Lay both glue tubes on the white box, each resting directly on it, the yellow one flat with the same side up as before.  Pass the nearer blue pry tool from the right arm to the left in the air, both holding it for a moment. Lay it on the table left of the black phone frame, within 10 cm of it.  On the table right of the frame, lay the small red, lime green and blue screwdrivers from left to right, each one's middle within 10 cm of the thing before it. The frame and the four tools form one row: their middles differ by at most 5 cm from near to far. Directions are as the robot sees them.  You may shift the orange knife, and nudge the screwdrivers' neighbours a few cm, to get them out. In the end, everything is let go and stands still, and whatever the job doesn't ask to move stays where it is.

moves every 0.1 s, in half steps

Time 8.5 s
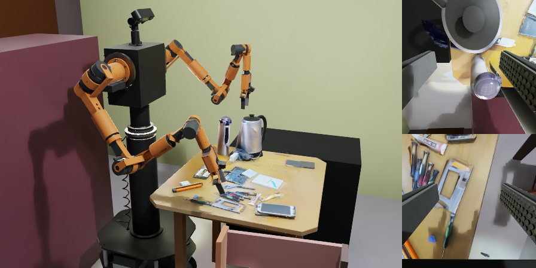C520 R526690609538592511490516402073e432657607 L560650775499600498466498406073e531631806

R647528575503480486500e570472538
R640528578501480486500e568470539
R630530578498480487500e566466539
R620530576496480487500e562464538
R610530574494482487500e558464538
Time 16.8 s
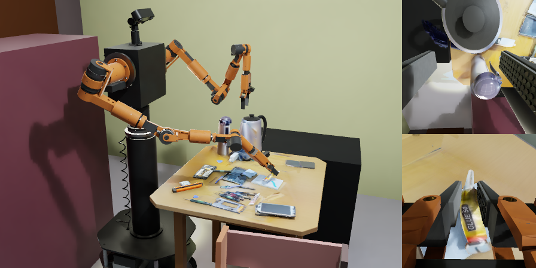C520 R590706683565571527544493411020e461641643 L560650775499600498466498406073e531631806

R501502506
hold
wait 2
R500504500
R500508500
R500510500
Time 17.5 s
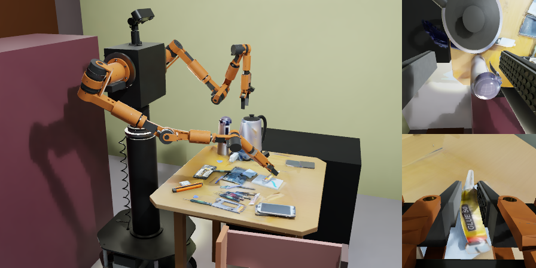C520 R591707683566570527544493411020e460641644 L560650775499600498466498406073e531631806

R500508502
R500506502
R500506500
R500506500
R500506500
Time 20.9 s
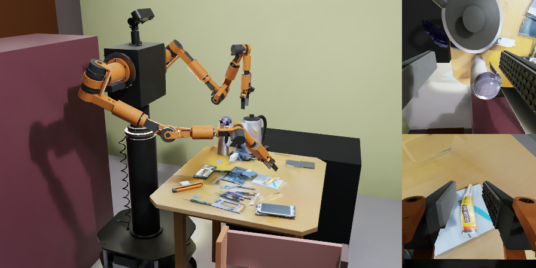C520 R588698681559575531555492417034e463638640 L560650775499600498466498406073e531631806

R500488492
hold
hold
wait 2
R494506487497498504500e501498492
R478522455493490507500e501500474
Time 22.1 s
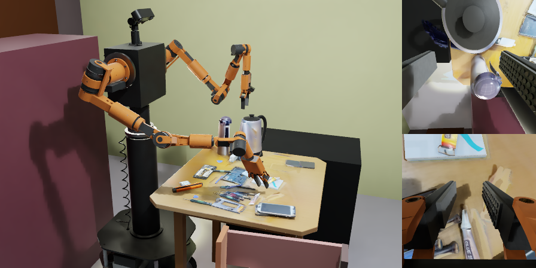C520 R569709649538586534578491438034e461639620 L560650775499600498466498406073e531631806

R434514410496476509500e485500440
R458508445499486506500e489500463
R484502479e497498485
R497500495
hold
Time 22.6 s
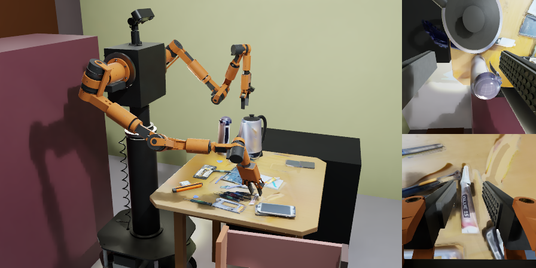C520 R561711638531588536583493445034e458639612 L560650775499600498466498406073e531631806

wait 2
R502504502498498500495
R502508502498496498495
R500508502498494498495
R500506500
R500506502500496500500
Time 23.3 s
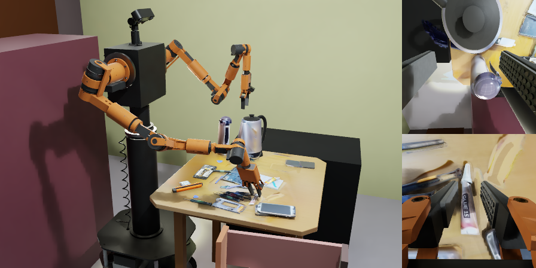C520 R561712639530588536585492448029e459639612 L560650775499600498466498406073e531631806

R502506502
R502506502500496498500
R500506502
R500506500
R500504500498498500500
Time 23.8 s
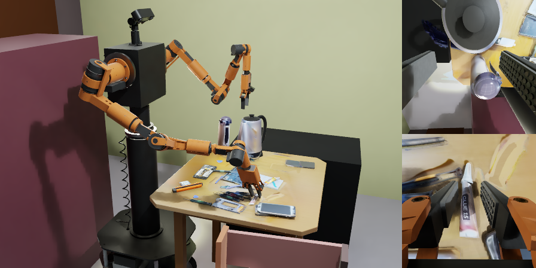C520 R561714639530588537586491450029e459638613 L560650775499600498466498406073e531631806

R500502500
R500504500500498500500
R500504500500496498500e502502513
R500504502e501502515
R499506504
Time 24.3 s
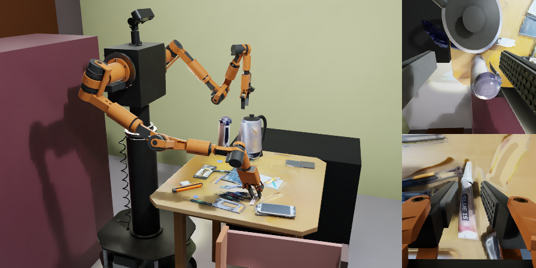C520 R561715639530588537587490452029e459639614 L560650775499600498466498406073e531631806

R500506502498498500500
R500504500
R502504500500496500500
hold
hold
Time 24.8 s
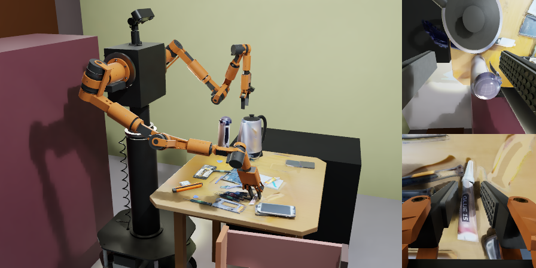C520 R561716639529588537588490454029e460638615 L560650775499600498466498406073e531631806

hold
hold
hold
R500502500500500500495
R500502500500500500495
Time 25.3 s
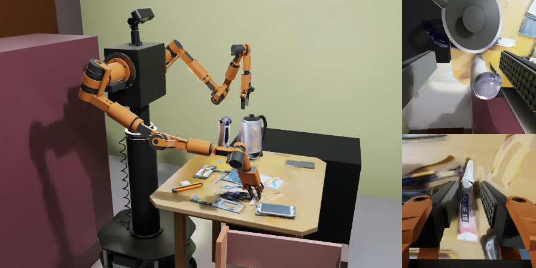C520 R561716639530588537588490454026e460638615 L560650775499600498466498406073e531631806

R500500502500500500493
R500500500500500500493
R498502500500500500493
R500500500500500500493
R500500500500500500493
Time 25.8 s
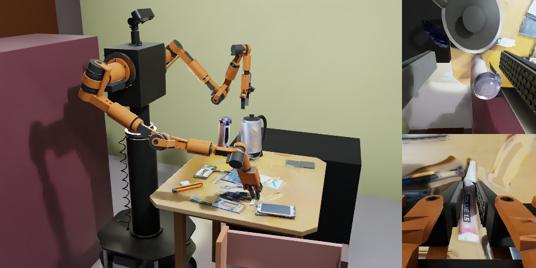C520 R561716639529588538588490454017e460638615 L560650775499600498466498406073e531631806

R500500500500500500495
R498490502500500500493
R498480502500500500506
R498462502
R495446503
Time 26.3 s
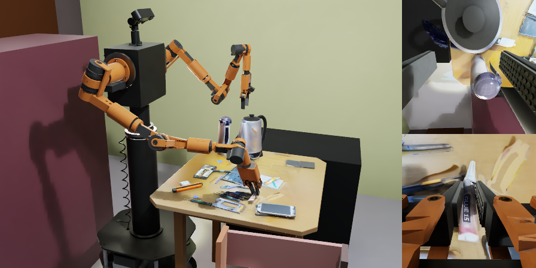C520 R561710641529588538589490455015e459639615 L560650775499600498466498406073e531631806

R504434521498510498500
R515428539498520498500
R517440548496522497500
R519452550496522497500e504510545
R509476530498510498500e502506533
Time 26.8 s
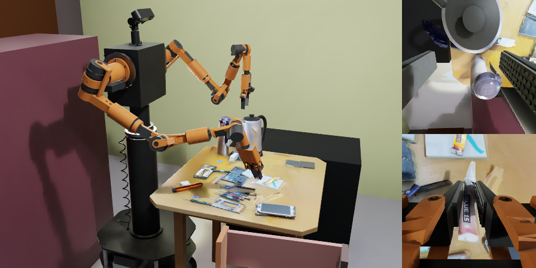C520 R565695650537588530579487440015e459640619 L560650775499600498466498406073e531631806

R502494511
hold
hold
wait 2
R503502507500502502500e503498505
R512512525500510502500e507496518
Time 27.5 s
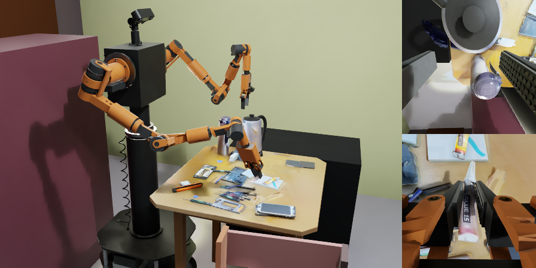C520 R565695651537588529578488438015e460640622 L560650775499600498466498406073e531631806

R520524543499516504500e512494535
R528532566499520504500e517488552
R531534581498524502500e519486563
R532534590496526499500e519484569
R531532592494526497500e519480573
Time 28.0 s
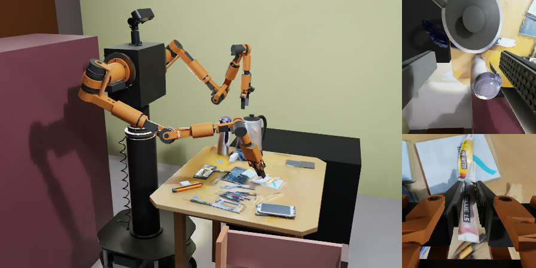C520 R573704670541589519562488422015e464637636 L560650775499600498466498406073e531631806

R528524589495524495500e517476572
R523518580497520493500e512478567
R520512567497516493500e507480558
R515508552497512493500e506484544
R510502532499506496500e503490525
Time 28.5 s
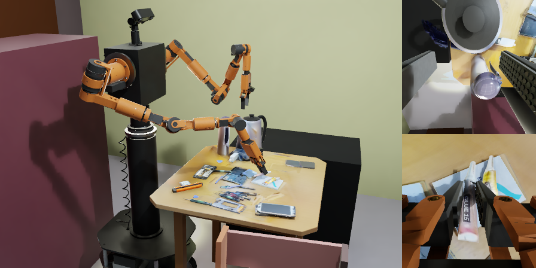C520 R578708687548587510548484414015e466633650 L560650775499600498466498406073e531631806

R504500513e500496510
hold
hold
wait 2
R500504500
R500508500
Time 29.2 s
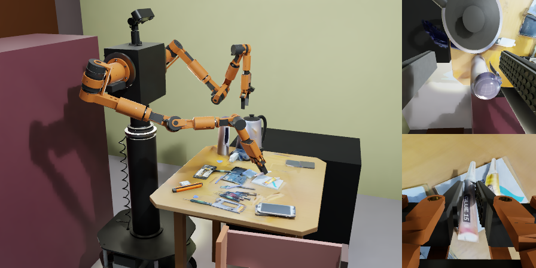C520 R578708688548587509547483413015e466632652 L560650775499600498466498406073e531631806

R500510500
R500508500
R500508500
R500506500
R500506500
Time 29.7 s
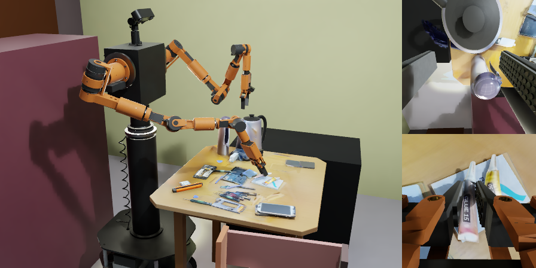C520 R578711687548587509547483413015e466632652 L560650775499600498466498406073e531631806

R500506500
R500506500
R500504502
hold
R500504500
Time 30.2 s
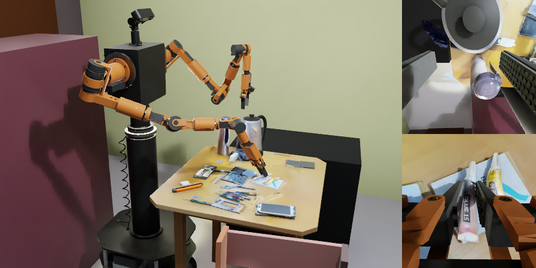C520 R578712687548587509547483413015e466632652 L560650775499600498466498406073e531631806

R500506500498500498500
R500504500
R500506500
R500506500
R500504500
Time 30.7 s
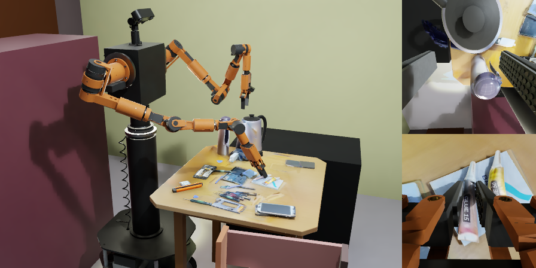C520 R578713688549587509547482413015e466633653 L560650775499600498466498406073e531631806

R500504500
R500504500
hold
hold
hold
hold
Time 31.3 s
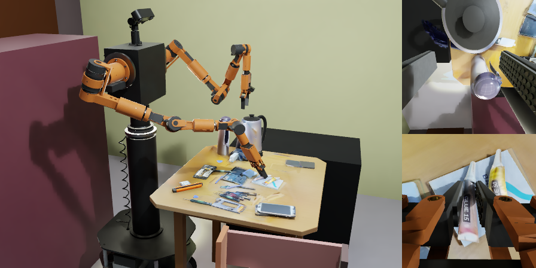C520 R578714688549587509547482413015e466633653 L560650775499600498466498406073e531631806

R500500500500500500520
R500500500500500500520
R500500500500500500515
hold
hold
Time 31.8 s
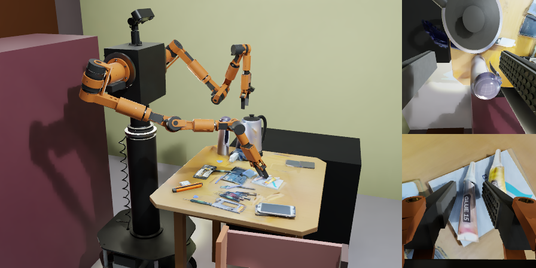C520 R578714687549587508547482413033e466633653 L560650775499600498466498406073e531631806

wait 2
R498492502
R498482502
R497462506
R496446509
R479444504503484505500
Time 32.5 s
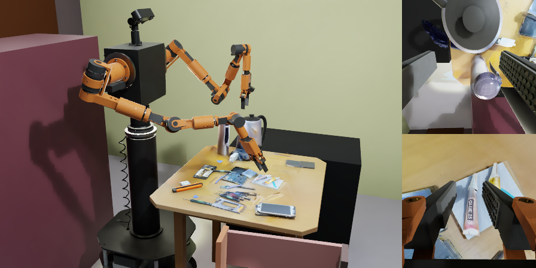C520 R577704690549587511550482415033e465633652 L560650775499600498466498406073e531631806

R462452497504468509500
R475476491503482507500
R494494497
hold
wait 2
R493502497502498500500e495508493
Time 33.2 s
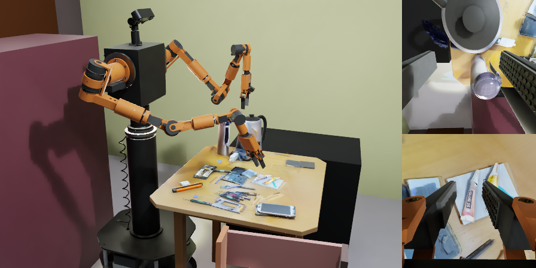C520 R573700689544588517559486421033e464636645 L560650775499600498466498406073e531631806

R471508490504494503500e483526474
R440518484505486505500e468546455
R409528476507478507500e451562436
R376534476506470509500e435570426
R351536480504466511500e423570424
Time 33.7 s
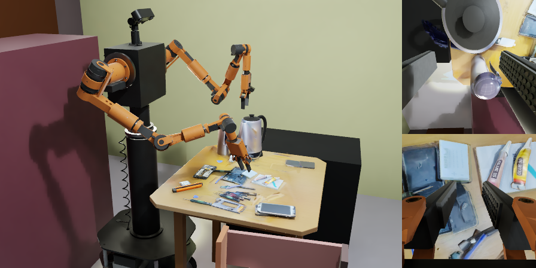C520 R551704686535589529575493434033e453648633 L560650775499600498466498406073e531631806

R336536483504464511500e418564427
R339532490502464511500e419554436
R363526492500470508500e434538451
R411516495501480506500e457522469
R464506495502492502500e482508488
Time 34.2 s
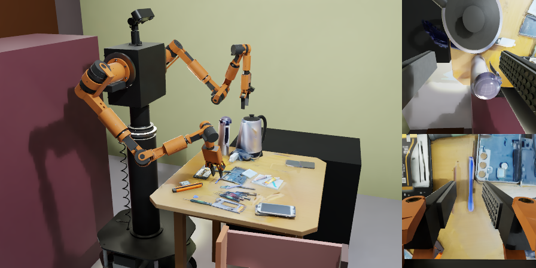C520 R518710684519591538589500455033e437659620 L560650775499600498466498406073e531631806

R492502499
hold
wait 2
R503502496500500502495
R503504493498498502495
R504504491498498500495
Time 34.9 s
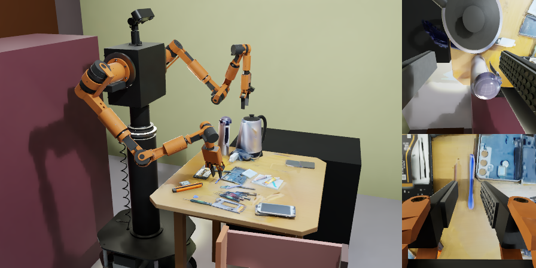C520 R518711683519591538590500456029e437659619 L560650775499600498466498406073e531631806

R504504491500498500493
R503508496500500500495
R502510498500500500493
R500510500
R500508500
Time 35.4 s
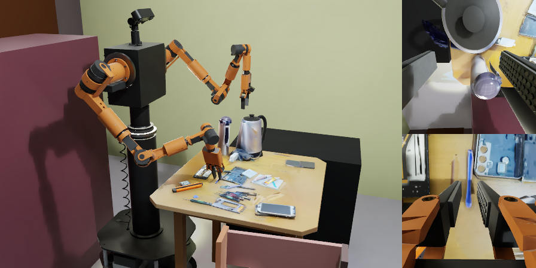C520 R519713682518591538590500457020e437659619 L560650775499600498466498406073e531631806

R500506500
R500506500
R500506500
R500506500
R500506500
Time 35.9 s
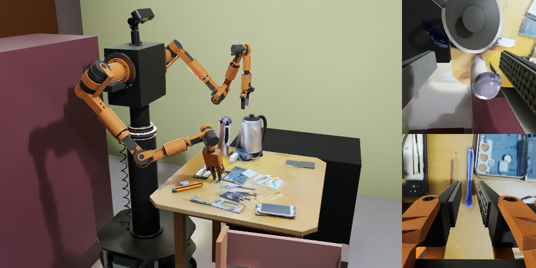C520 R519714682518591538590500457020e437660619 L560650775499600498466498406073e531631806

R500506500
hold
R500504500
R500504500
R500504500
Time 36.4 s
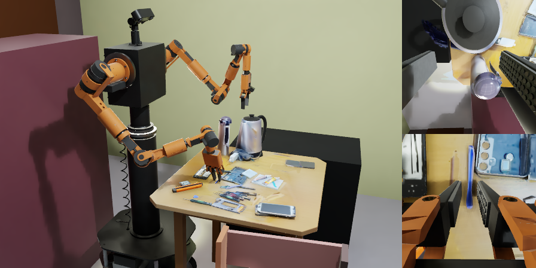C520 R519715683518591538590500457020e436660619 L560650775499600498466498406073e531631806

R500504500
R500506500
R500506500
R500504500
R500504500
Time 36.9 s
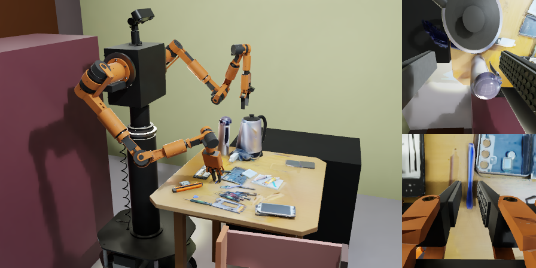C520 R519716683518591538590500457020e436660619 L560650775499600498466498406073e531631806

hold
hold
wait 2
R500500500500500500480
R502500500500500500480
R500502498500500500490
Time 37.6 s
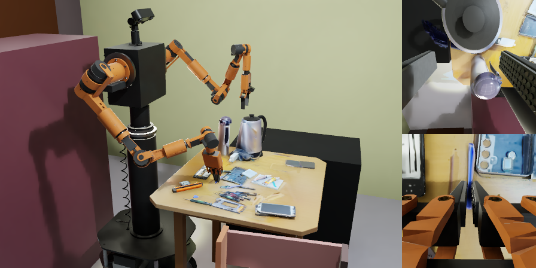C520 R519716683518591538590500457006e436660619 L560650775499600498466498406073e531631806

R500500498500500500495
R500500500500500500495
R500502500500500500495
R500492500
R502482500
R502462500
R500444500
R497434506500512498495
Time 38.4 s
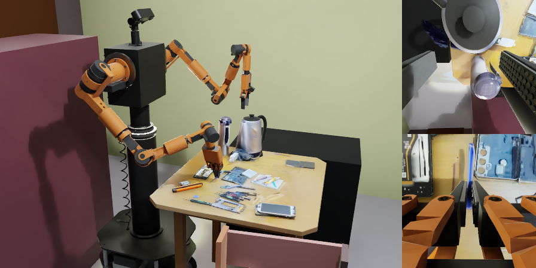C520 R519708682519591538589500454006e438659619 L560650775499600498466498406073e531631806

R493432513500526500495
R490434519500528500495
R488432522500528500495
R485432526498528500495
R486432530498528498495
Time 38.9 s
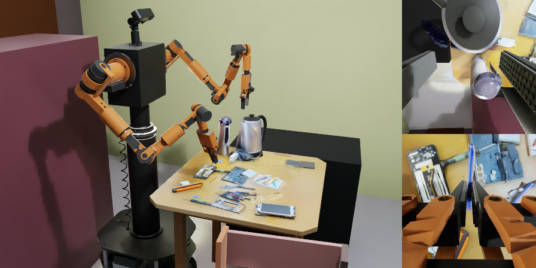C520 R515691687528591530573500432006e441658626 L560650775499600498466498406073e531631806

R484432532500528498495
R481432533500526500495
R481430537500526500495
R480430541500528498495
R478432543500528498495
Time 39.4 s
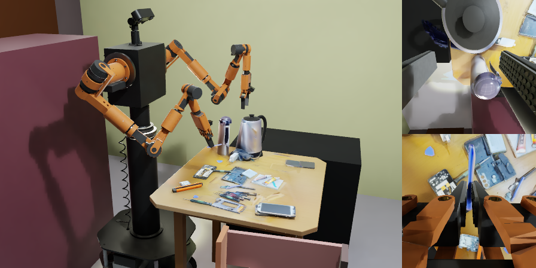C520 R510673696536591522552500415006e447654639 L560650775499600498466498406073e531631806

R475432544500528500495
R478442539500528500495e537462550
R483452533500528500495e535464539
R493474517498514500495
R497492507
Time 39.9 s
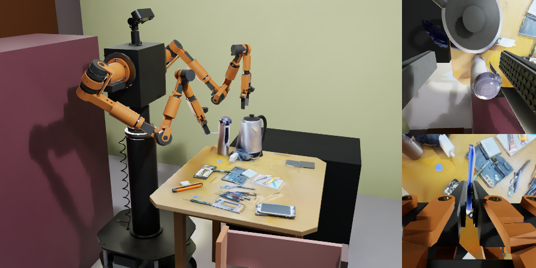C520 R506661704540591515534500406006e454647651 L560650775499600498466498406073e531631806

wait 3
L501500496e500498498
L501500482498498500500e503496496
L501498464496496499500e505492495
L498498445496494499500e508486489
L495498430496492499500e511482486
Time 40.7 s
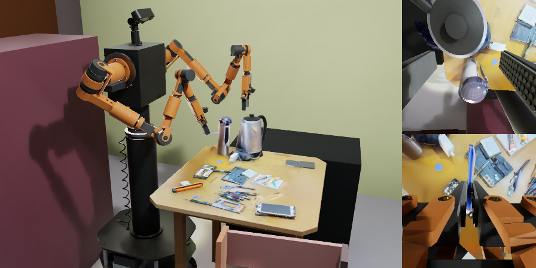C520 R506661704539591514534500406006e454647651 L560650766500600495470495405073e532629804

L489498417494490501500e513480484
L483498409493488503500e514476482
L474502403493486505500e514474480
L462504399495484505500e514472478
L452506399497484507500e515470476
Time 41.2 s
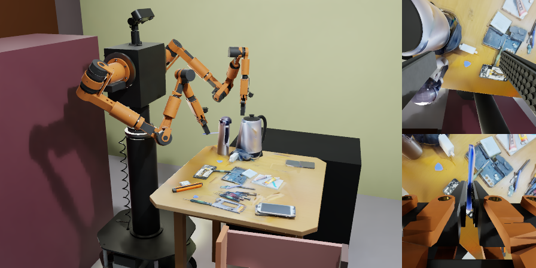C520 R506661704539591514534500406006e454647651 L553651741497599490485489402073e536623799

L443510402496482511500e513470474
L436514408497478514500e513470476
L430516417499478514500e513470476
L428518427503478515500e511470476
L426522437505476515500e509470475
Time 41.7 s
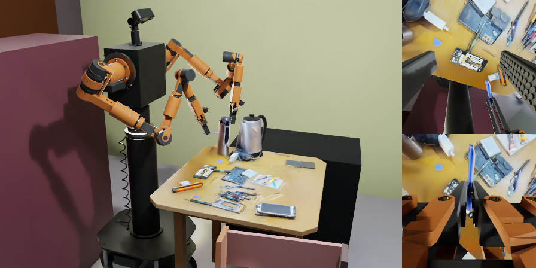C520 R506661704539591514534500406006e454647651 L535656719487598488508489401073e539615793

L429522448505476515500e508472479
L435522459508476514500e508474481
L443522467508478512500e505478483
L450518474506482509500e503482484
L459516482506484509500e502484488
